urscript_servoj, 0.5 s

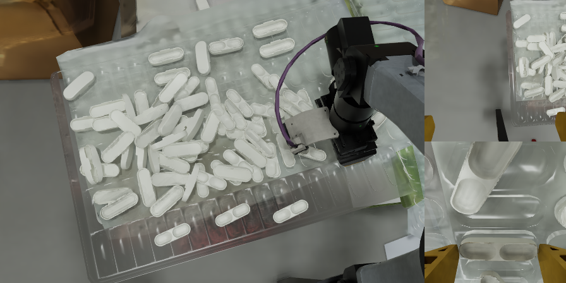R joints -11 97 55 -50 8 -101, 257 -284 106, -5 -12 -99, 100 0 -5, 62. L joints 12 76 97 -84 7 12, 271 246 385, 46 -2 -89, -3 -100 1, 93. Camera 104 -12 783, 29 -8 -96, -27 -96 0
servoj([-0.1921, 1.6868, 0.9583, -0.8700, 0.1354, -1.7652]) # right
rq_move(86) # right
servoj([0.2043, 1.3304, 1.6933, -1.4669, 0.1146, 0.2011]) # left
rq_move(0) # left

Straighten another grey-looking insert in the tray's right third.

servoj([-0.1923, 1.6663, 0.9783, -0.9047, 0.1355, -1.7418]) # right
rq_move(49) # right
